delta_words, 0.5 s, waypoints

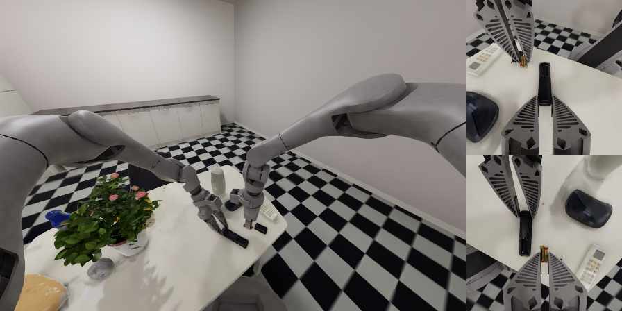R 75 625 351, 0 100 0, 41 0 91, 18. L -52 658 350, 47 84 -26, -47 0 -88, 34. Base. Camera 678, 0 54 84, 100 0 0

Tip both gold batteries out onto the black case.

R right 1 up 1 away 29 ccw 5 close 5 L right 0 tipaway 0 close 10 B500500500
